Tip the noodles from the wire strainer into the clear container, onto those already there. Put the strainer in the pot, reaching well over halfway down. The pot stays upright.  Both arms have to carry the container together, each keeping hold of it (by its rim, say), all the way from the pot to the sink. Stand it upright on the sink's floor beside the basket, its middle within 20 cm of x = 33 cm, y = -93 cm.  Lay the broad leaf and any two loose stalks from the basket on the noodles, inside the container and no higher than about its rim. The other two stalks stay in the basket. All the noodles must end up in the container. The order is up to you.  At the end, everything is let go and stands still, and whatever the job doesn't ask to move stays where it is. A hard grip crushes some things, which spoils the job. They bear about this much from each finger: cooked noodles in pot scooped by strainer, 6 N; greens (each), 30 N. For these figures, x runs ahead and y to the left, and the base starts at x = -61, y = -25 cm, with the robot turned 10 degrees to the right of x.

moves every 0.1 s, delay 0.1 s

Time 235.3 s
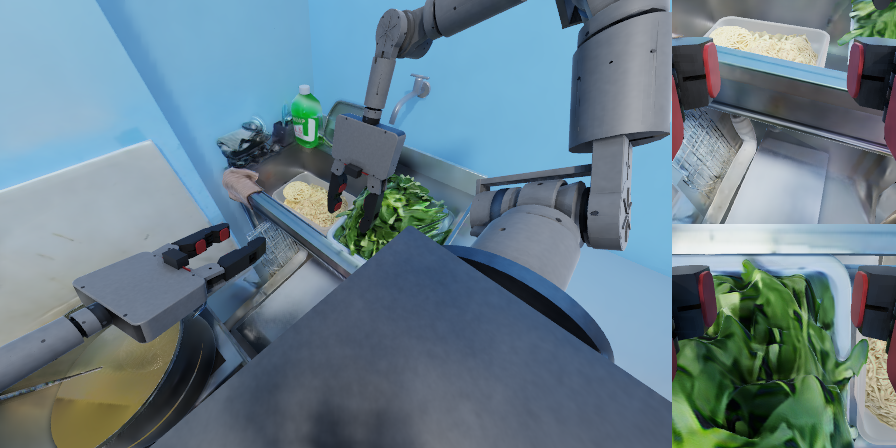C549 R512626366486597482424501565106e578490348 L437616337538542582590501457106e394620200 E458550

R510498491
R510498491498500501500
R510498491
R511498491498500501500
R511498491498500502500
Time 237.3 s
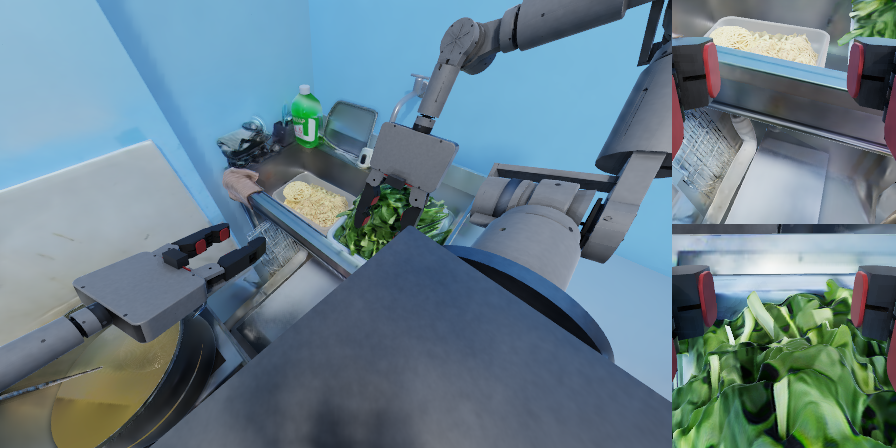C549 R533624348477593472424500565106e610495341 L437616337539542582590501457106e394620200 E458550

R508500494
R510499492498500501500
R511499490
R511499491498501501500
R510499491498501502500
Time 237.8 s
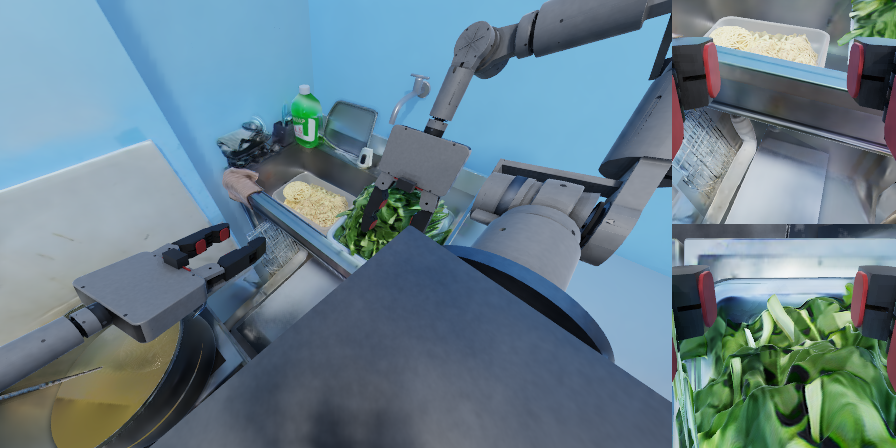C549 R538623343475592469424501565106e617498338 L437616337539542582590501457106e394620200 E458550

R510499491
R508499493
R508500494499500501500
R510501492498500501500
R511501491498500501500
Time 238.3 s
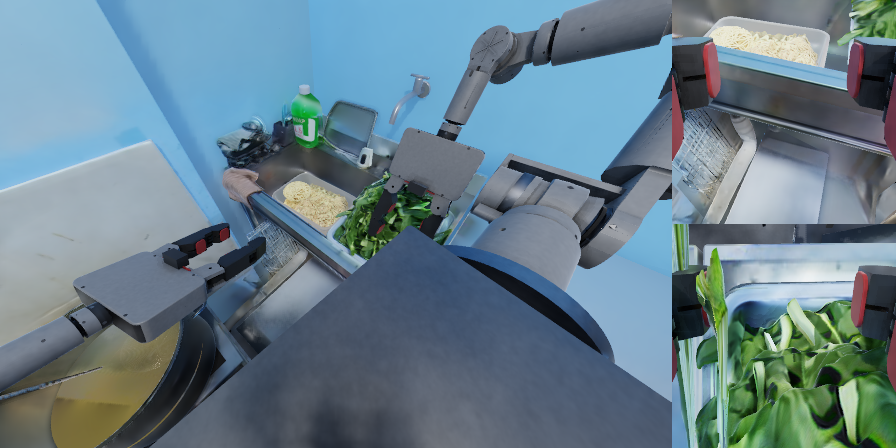C549 R543623340473591468424501565106e624503335 L437616337539542582590501457106e394620200 E458550

R511501491499500502500
R510501491499500502500
R509501492e510507492
R506506495499500501500e505505497
R504511497
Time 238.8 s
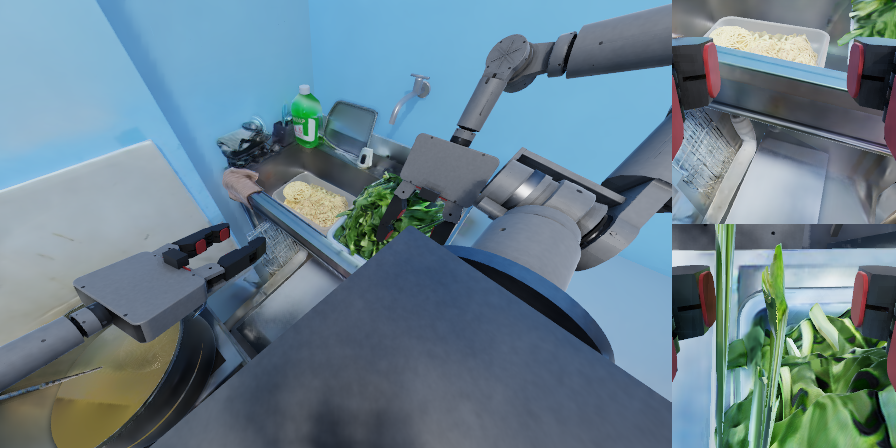C549 R548625335471589465424501565106e631508332 L437616337539542582590501457106e394620200 E458550

R503513498
R502512498
R501512500
R501513501
R501512500
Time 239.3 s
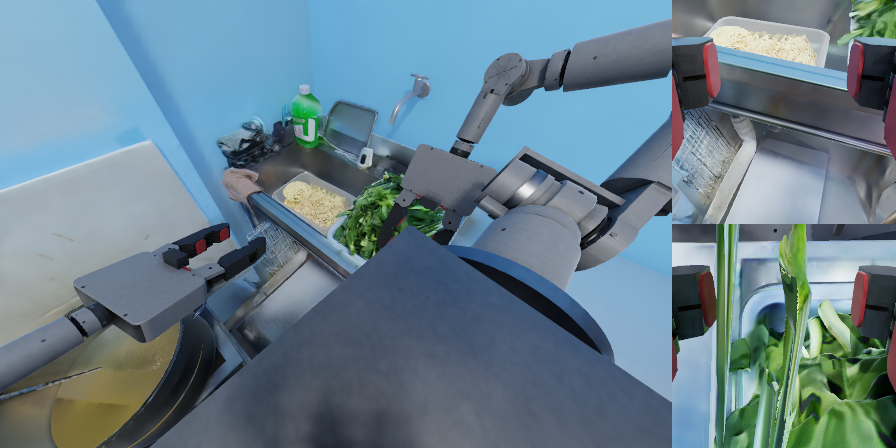C549 R549631334470589465424500565106e633511333 L437616337539542582590501457106e394620200 E458550

R500507500
R500507500
R500509500
R500508500
R500507500
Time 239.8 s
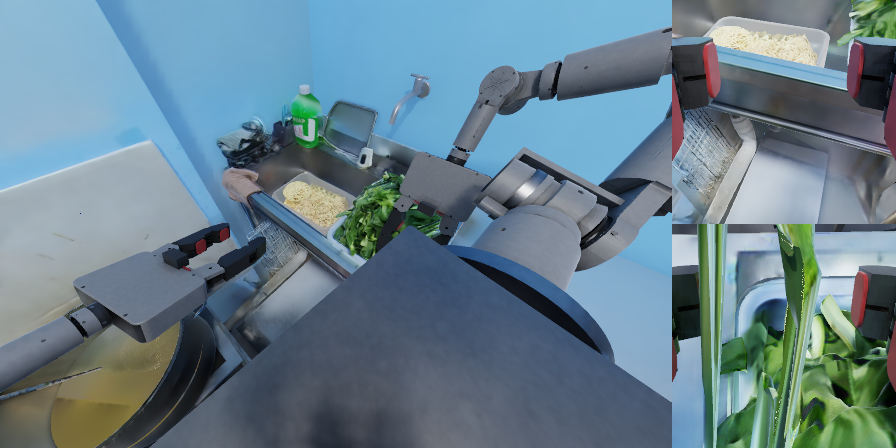C549 R549636334470589465424500565106e633513334 L437616337539542582590501457106e394620200 E458550

R500507500
R500507500
R500506501e502507506
R500505501e502507505
R501505500
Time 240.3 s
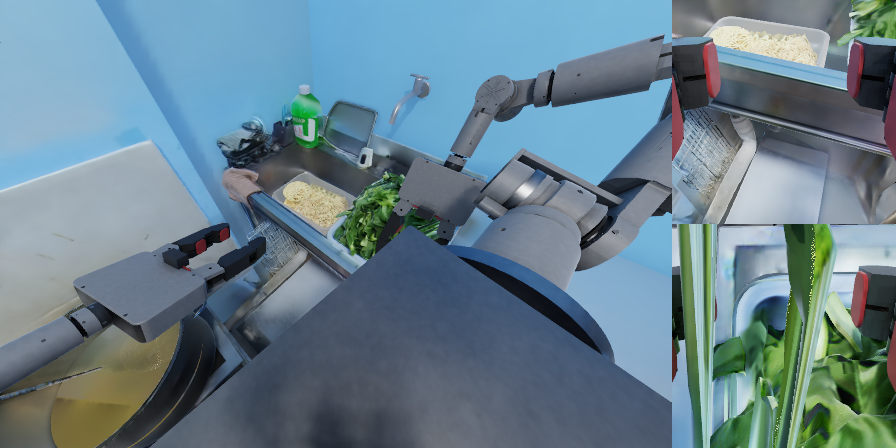C549 R549639334471589465424501565106e634515336 L437616337539542582590501457106e394620200 E458550

R501504500
R500504500
R500503500
R500503501
R500503501
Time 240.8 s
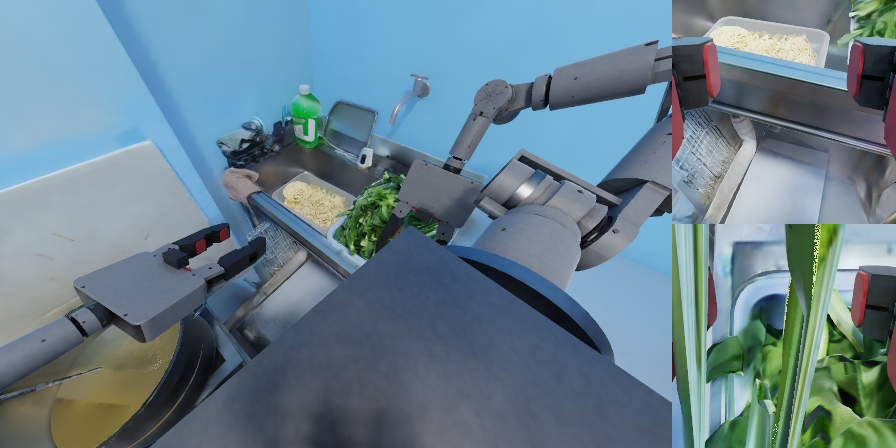C549 R549641334470589465424500565106e634516337 L437616337539542582590501457106e394620200 E458550

R500502500
R500502500
R500502500
R500503500
R500503501e502506504
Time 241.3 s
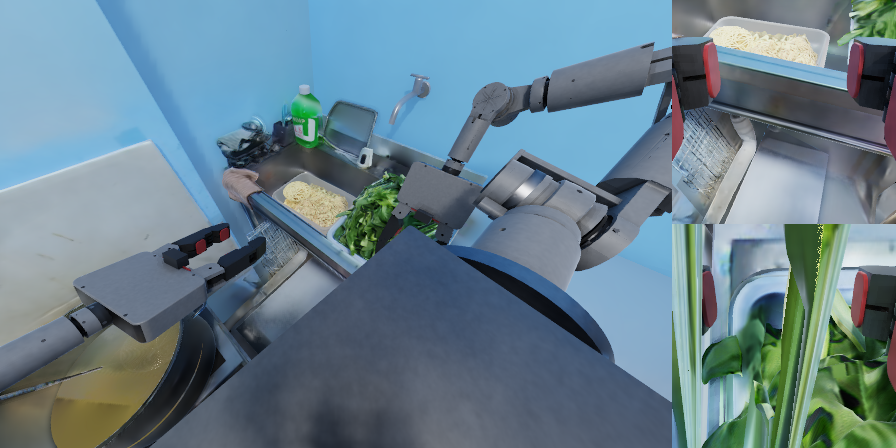C549 R549642334470589465424500565106e634517337 L437616337539542582590501457106e394620200 E458550

R500502501e502506504
R500502500
R501502500
R501503500
R500503500
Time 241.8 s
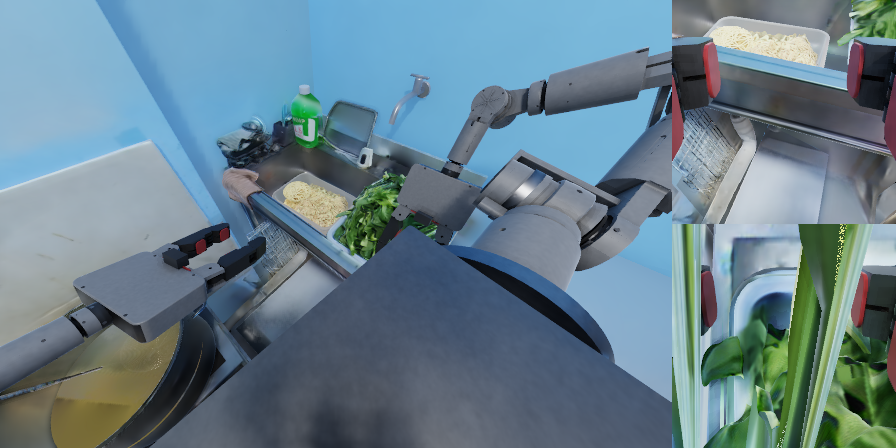C549 R549643334471589465424501565106e634518338 L437616337539542582590501457106e394620200 E458550

hold
hold
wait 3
R498500502
R495500504
R494500505
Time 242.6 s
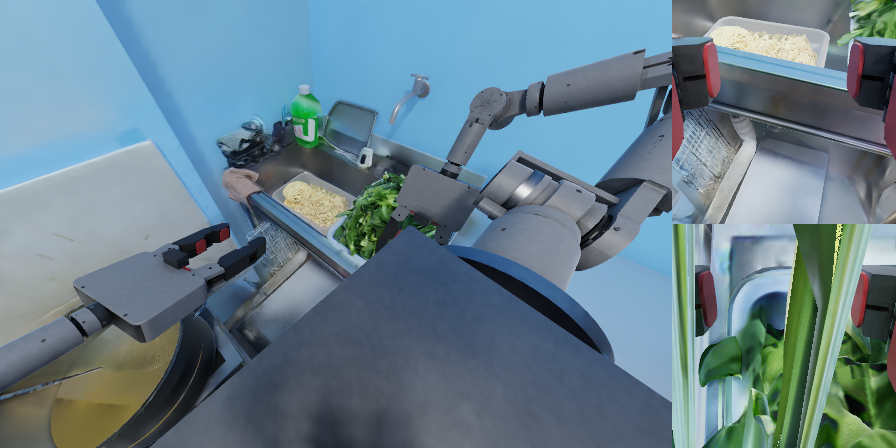C549 R548644334471589465424501565106e634518339 L437616337539542582590501457106e394620200 E458550

R495500505
R497500503
R497500502
R496500503
R496500503
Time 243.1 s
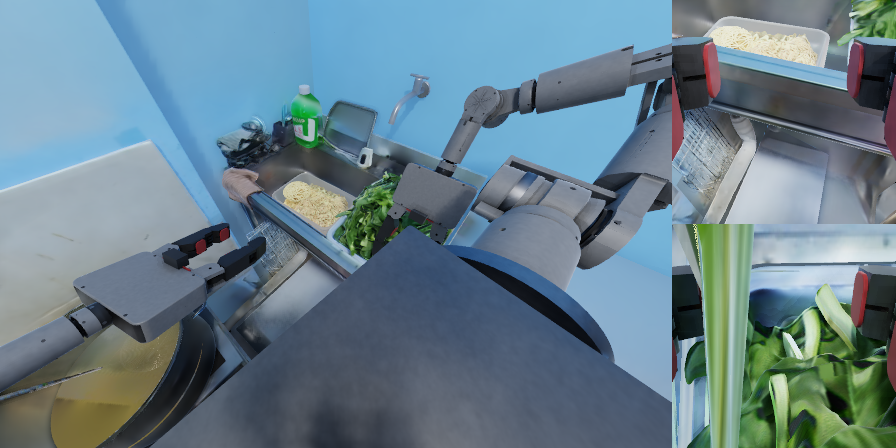C549 R547644337471589465424501565106e632518342 L437616337539542582590501457106e394620200 E458550

R498500502
R498500502
R497500502
R497500502
R497500502
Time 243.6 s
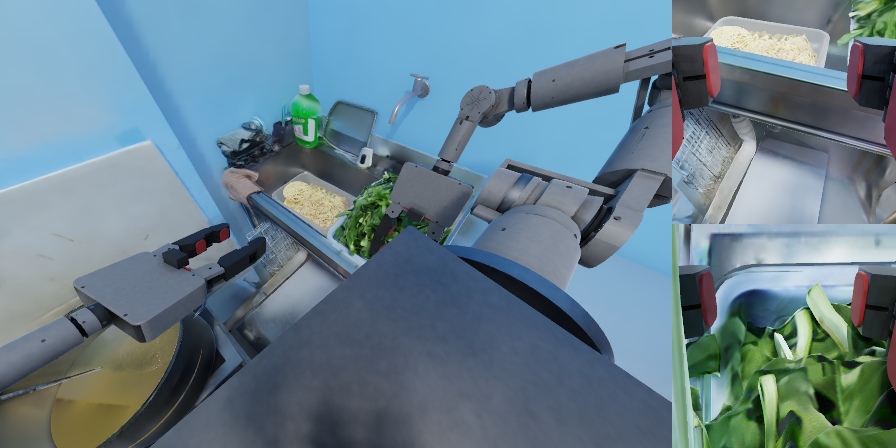C549 R545644337471589465424501565106e630517344 L437616337539542582590501457106e394620200 E458550

R498500502
R498500502
R498500501
R498499501
R498499501
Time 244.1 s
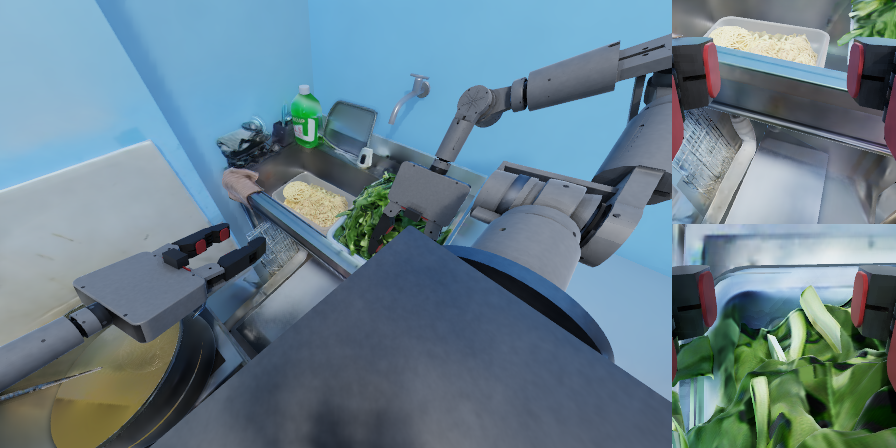C549 R544644338471589464424501565106e629516345 L437616337539542582590501457106e394620200 E458550

R498500502
R498500502
R499500502
R499500501
R498500501
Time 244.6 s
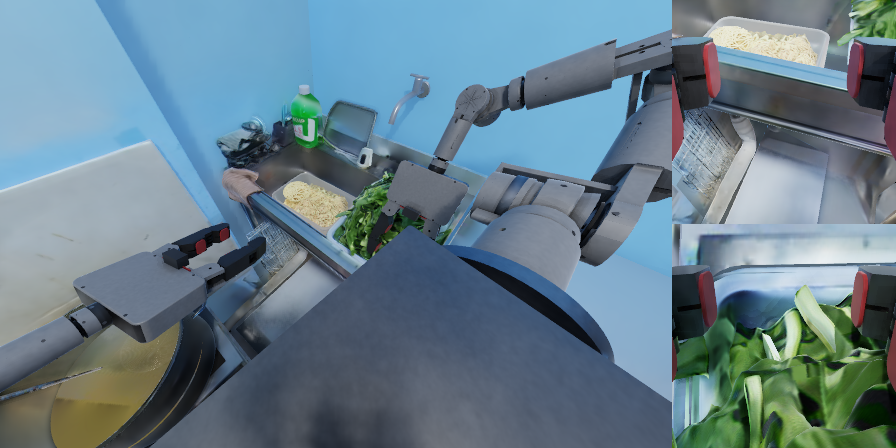C549 R543644339471589464424501565106e628515346 L437616337539542582590501457106e394620200 E458550

R498500502
R498500502
R498500501
hold
hold
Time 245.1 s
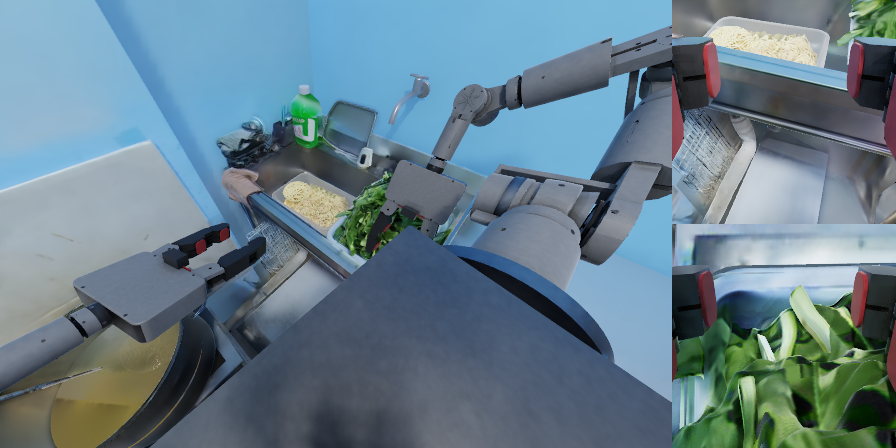C549 R542644340471589464424501565106e626515347 L437616337539542582590501457106e394620200 E458550

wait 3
R498500502
R497500504
R496500505
R496500504
R496500503
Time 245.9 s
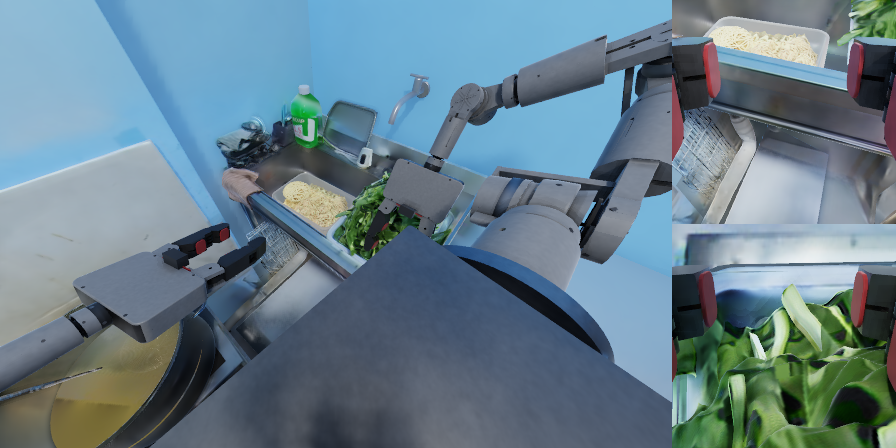C549 R541644341471589465424501565106e624514348 L437616337539542582590501457106e394620200 E458550

R498500502
R498500502
R498500502
R497500502
R497500502
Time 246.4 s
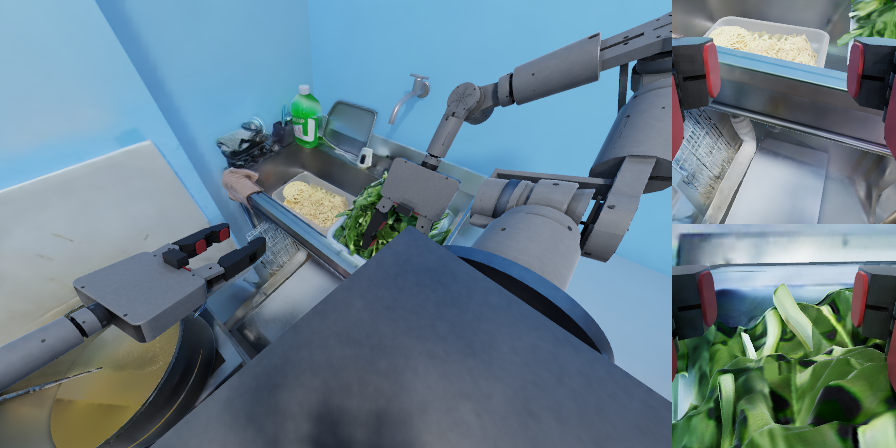C549 R539644343471589465424501565106e622513350 L437616337539542582590501457106e394620200 E458550

R498500502
R499500501
R499500501
R498500502
R498500502
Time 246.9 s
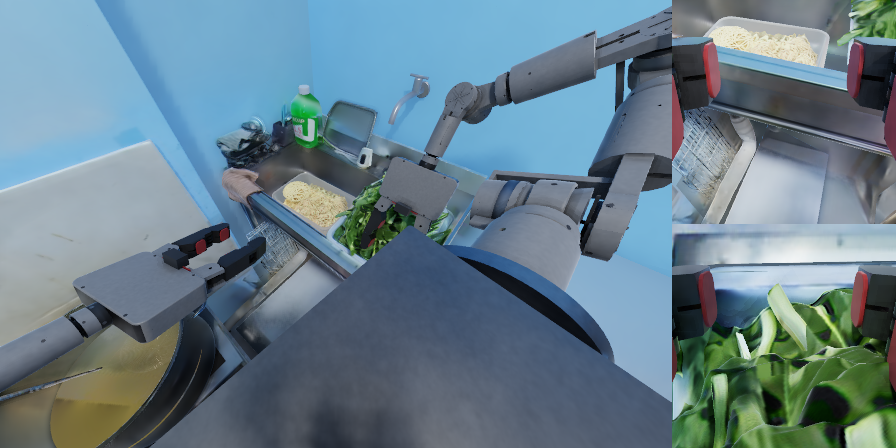C549 R538644343471589465424501565106e621512350 L437616337539542582590501457106e394620200 E458550

R498500501
R498500501
R498500502
R498500502
R499500501
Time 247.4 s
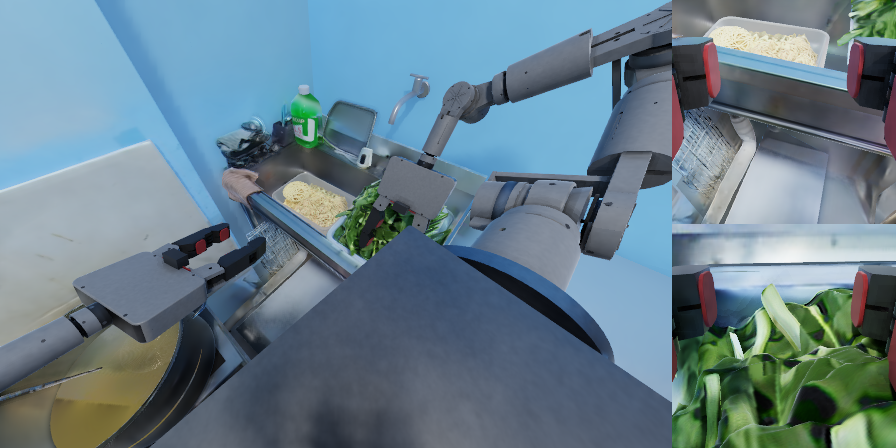C549 R537644344471589465424501565106e620512351 L437616337539542582590501457106e394620200 E458550

R499500501
R498500502
hold
hold
hold
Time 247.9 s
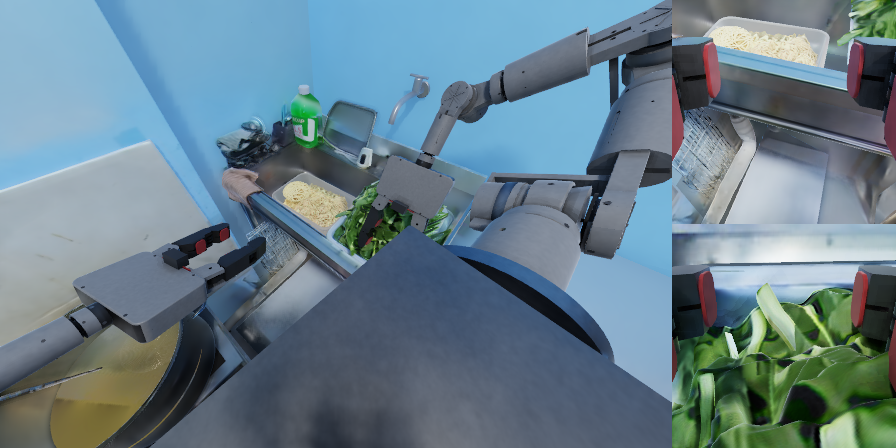C549 R537644345471589465424501565106e617509351 L437616337539542582590501457106e394620200 E458550

hold
R500501495505498495495
R501504491510496491495
R502507492513494490495
R503509493513493491495
R503506497508495494500
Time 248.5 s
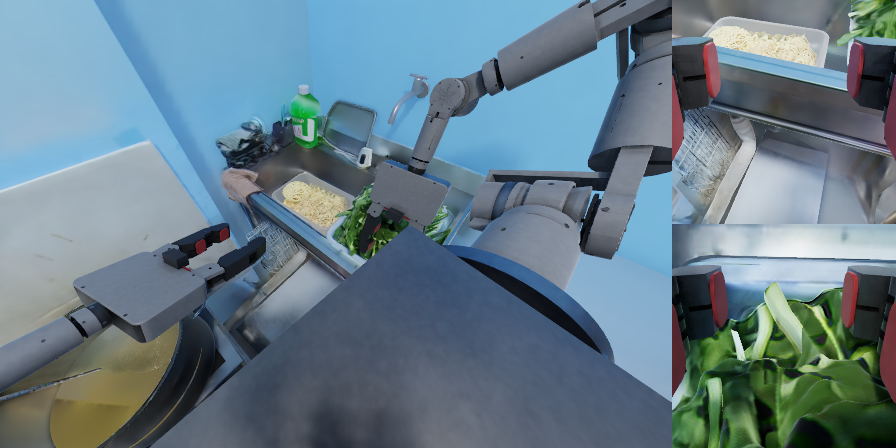C549 R536647342485596479420500559093e605499348 L437616337538542582590501457106e394620200 E458550

R501506500506497496490
R501509498506497495500
R500508499506497496508
R500508500504498497489
R499508501
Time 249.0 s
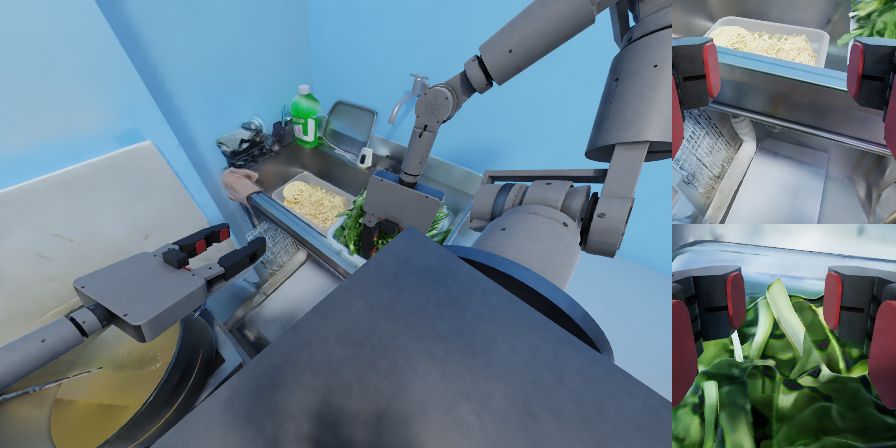C549 R537651341493599487417501555064e592491346 L437616337538542582590501457106e394620200 E458550

R500505500501500499511
R500504500501501499485
R498505502
R496503502500500501518e502504506
R498502501500500500481e503505507
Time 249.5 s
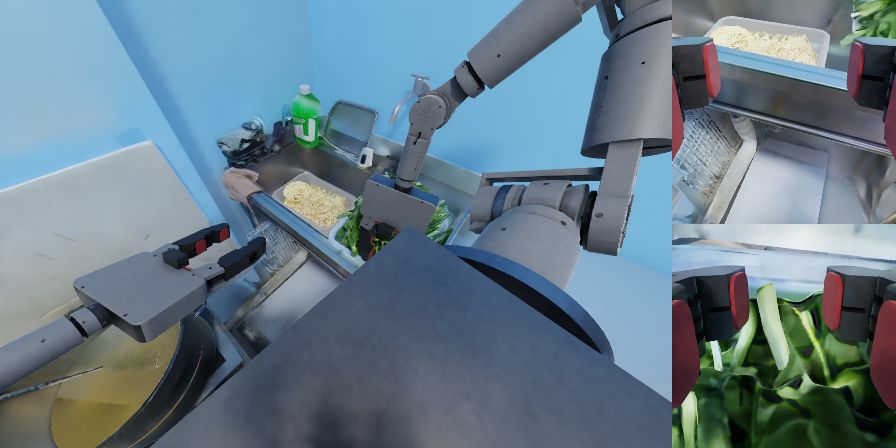C549 R536653342494599489417501555054e587491347 L437616337538542582590501457106e394620200 E458550

R498502502500500500489
R498502502500500500520
R498501502
R498501502500500500483
R498501502500500500493
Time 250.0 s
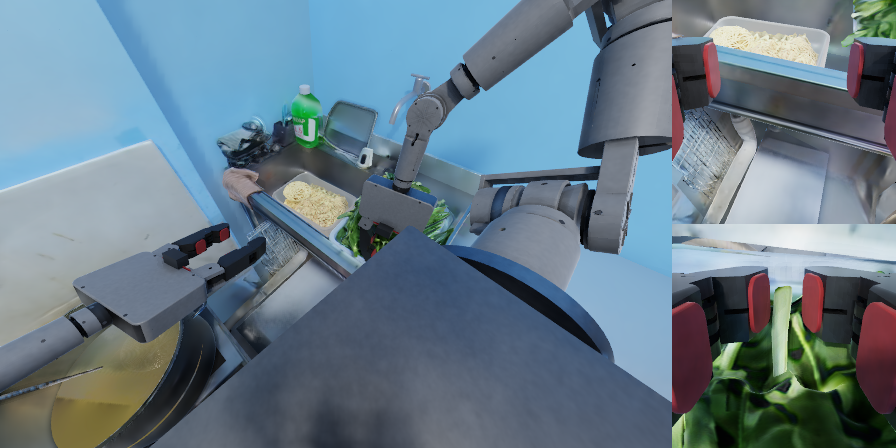C549 R535654342493599489417501555024e587492349 L437616337538542582590501457106e394620200 E458550

R498501501500500500512
R498502501
R499502501
R499501502
R498500502500501500490
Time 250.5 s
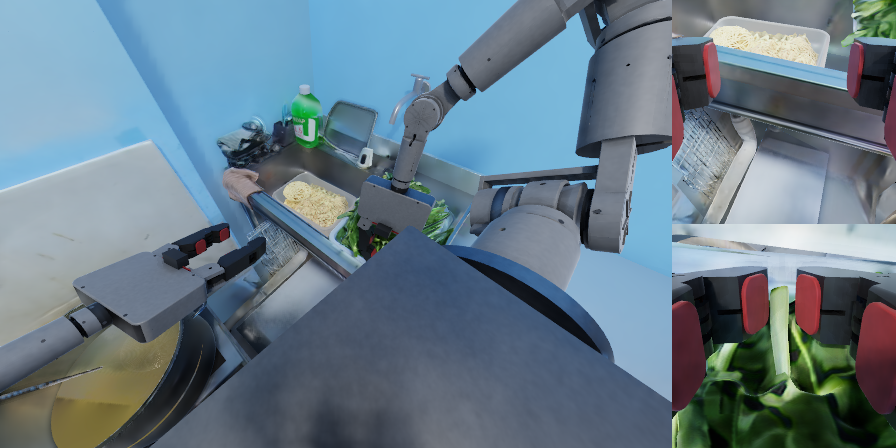C549 R534655343493599489416501555023e586492350 L437616337538542582590501457106e394620200 E458550

R499501501500500500492
R499501501500500500506
R498501502500500500505
R498501502500501500507
R499501502
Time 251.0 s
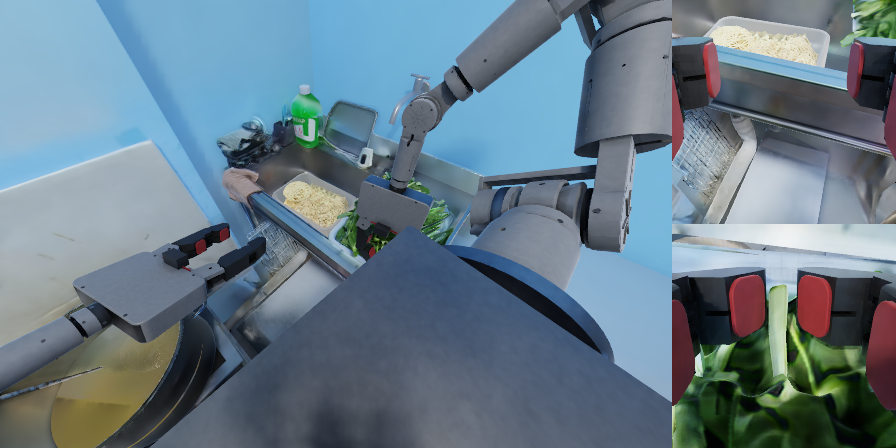C549 R533655344493599489416501555008e585493351 L437616337538542582590501457106e394620200 E458550

R499501501500500500496
R498501501e501504505
R499501501e501504505
hold
hold
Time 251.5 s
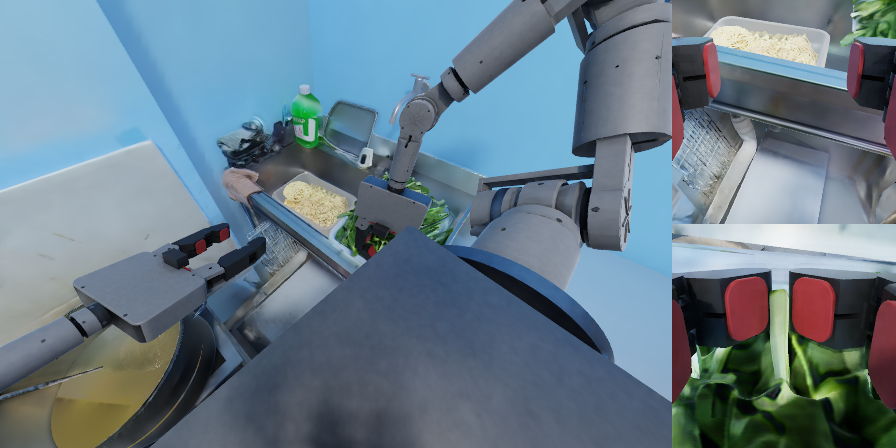C549 R533656344494599488416501555002e585494352 L437616337538542582590501457106e394620200 E458550

hold
hold
hold
hold
R499497500
R498493500
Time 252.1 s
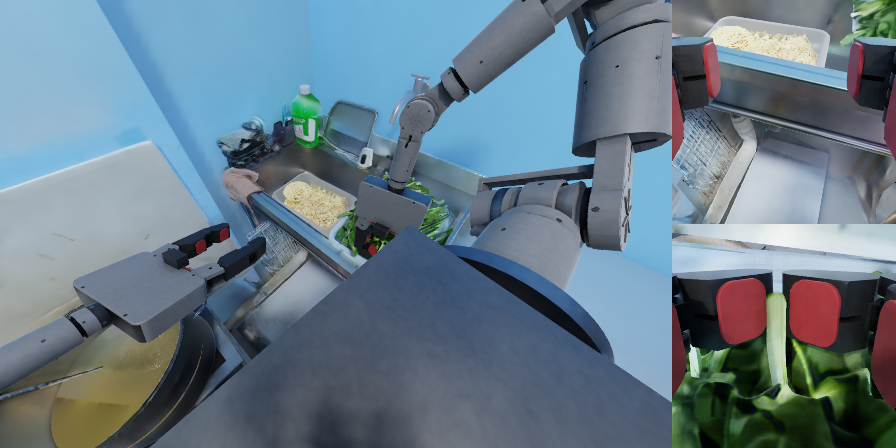C549 R533655344494599489416501555001e585493351 L437616337538542582590501457106e394620200 E458550

R499489500
R498486500
R498486499
R499489499
R499489500
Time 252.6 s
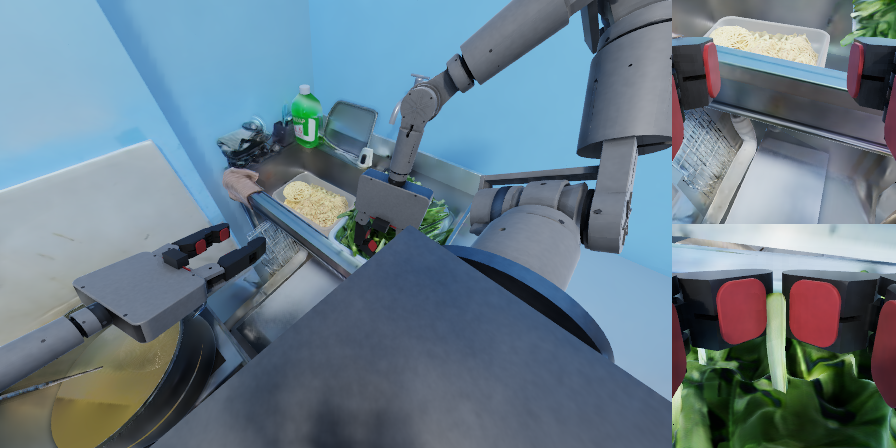C549 R533649344494599489416501555001e588492348 L437616337538542582590501457106e394620200 E458550

R498486501
R498486500
R499486500
R499486500
R499488500
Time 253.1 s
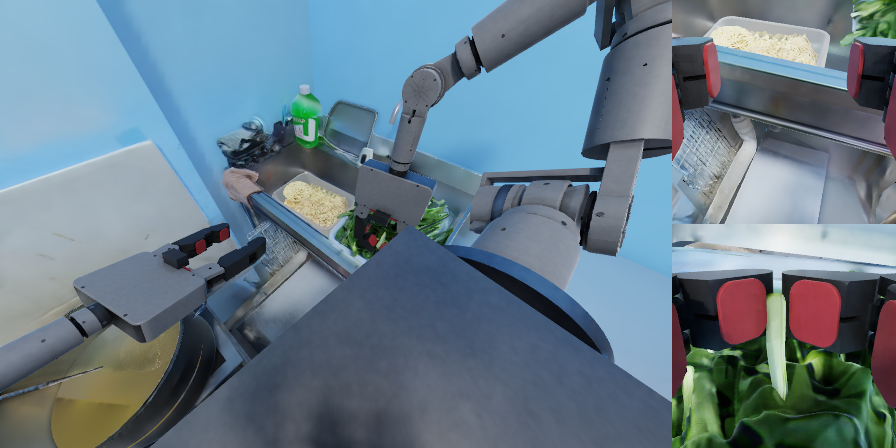C549 R532642345494599489417501555001e591490345 L437616337538542582590501457106e394620200 E458550

R498488501
R497486502
R497486502
R497486502
R497486502
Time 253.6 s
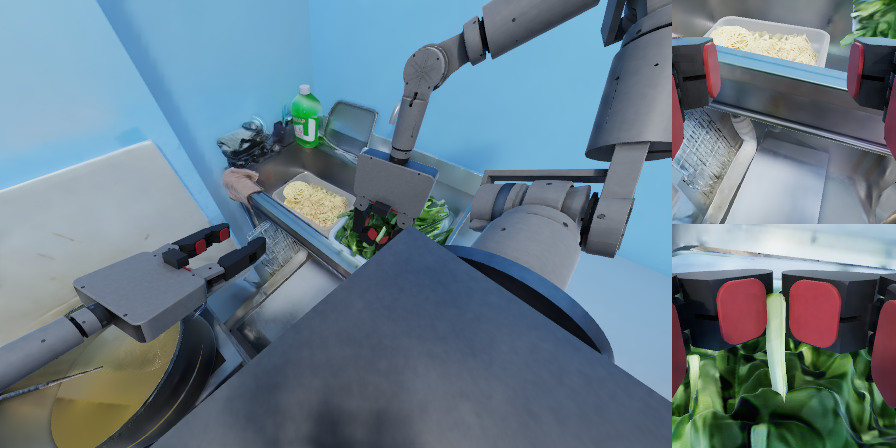C549 R530635346494599489417501555001e593489343 L437616337538542582590501457106e394620200 E458550

R497487502
R498489501
R499494501
hold
hold
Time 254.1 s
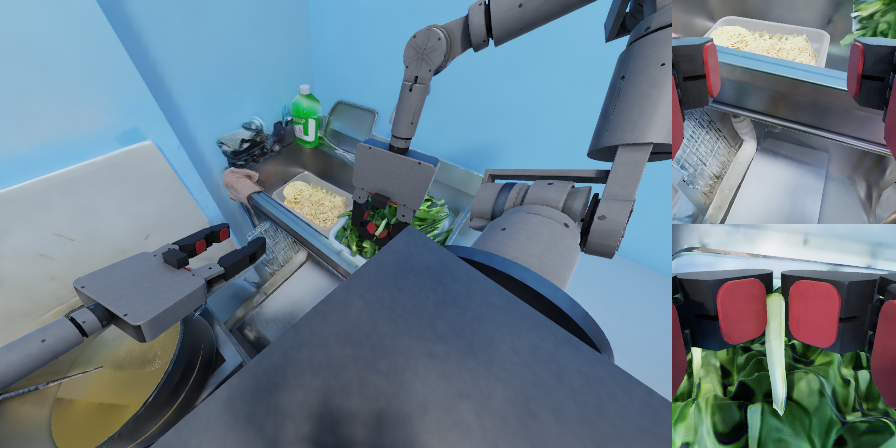C549 R529631347494599489417501555001e593489343 L437616337538542582590501457106e394620200 E458550

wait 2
R490500501498505501499e497502505
R464500508494516505499e490507517
R437501520489527510499e484514528
R427501532487533511499e482519533
R436502536488532509499e483521531
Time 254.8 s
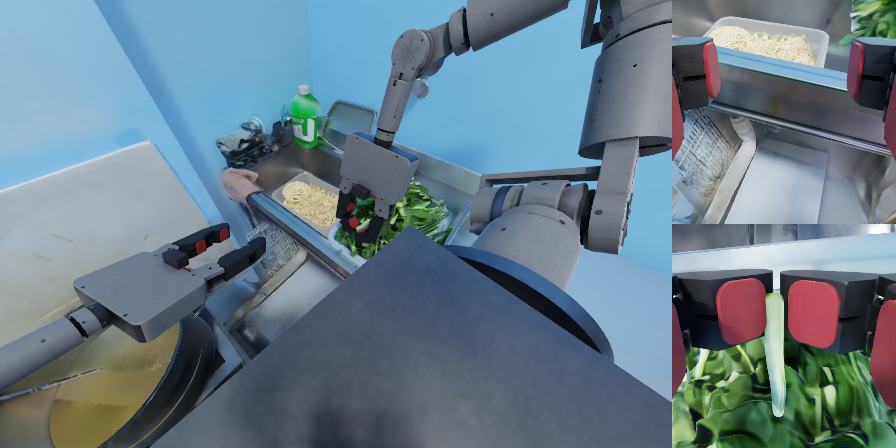C549 R507631355477596481440502580001e589492349 L437616337538542582590501457106e394620200 E458550

R460503529492522505499e489515520
R484502512497509502499e495507509
R497500502
hold
hold
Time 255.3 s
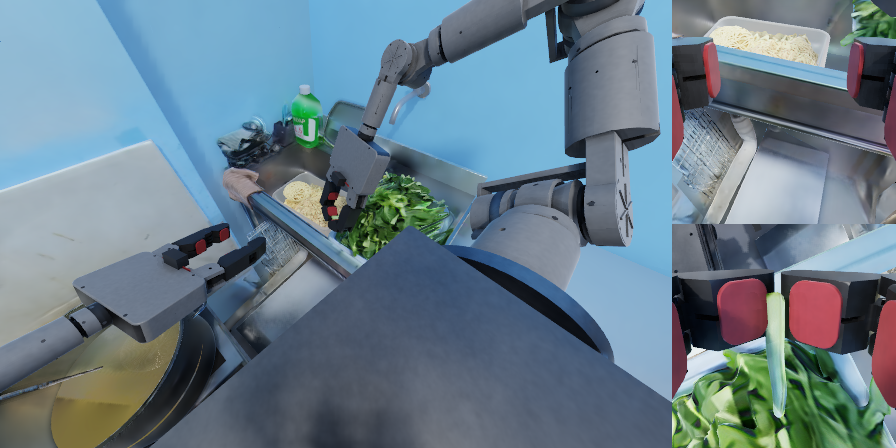C549 R496632362469593480457505590001e585498357 L437616337538542582590501457106e394620200 E458550

hold
R496502505499502500500e497502503
R484509519498509501500e489507510
R471519540497517503500e480514517
R463530561496524503500e471523523
R462540579497529503500e466531527
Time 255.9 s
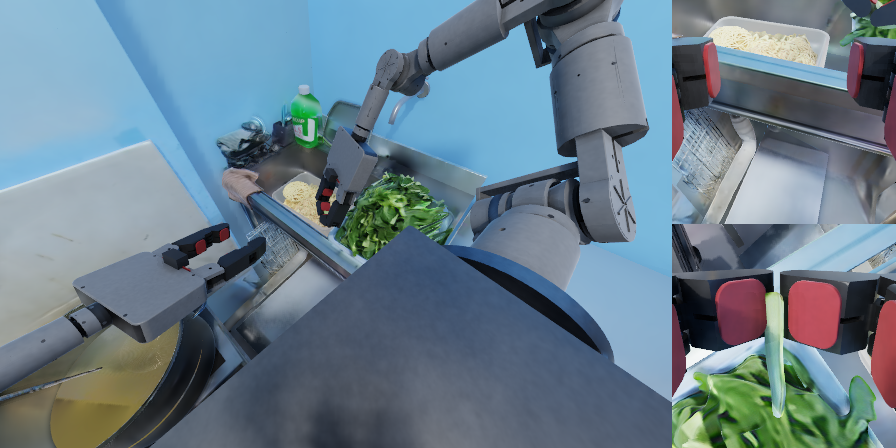C549 R486638378462591485478507597001e578505363 L437616337539542582590501457106e394620200 E458550

R468551595499533503500e464539528
R480560604500534502500e464547526
R493564605502533502500e466552523
R507566599503532501500e471555519
R516558589505528500500e477552513
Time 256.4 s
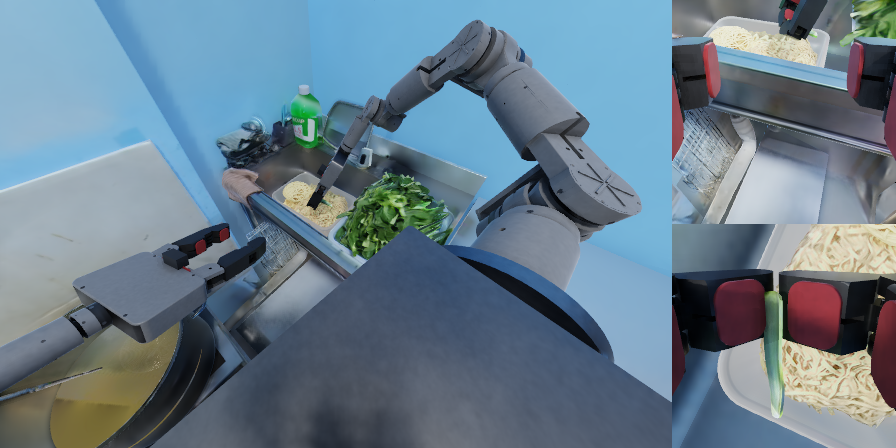C549 R477669432457589512537505593001e561527375 L437616337538542582591501458106e394620200 E458550

R521552570504523500500e482547509
R519539550504517500500e488537505
R514523528502510499500e493521502
R506509511501504500500e497509501
R500502500
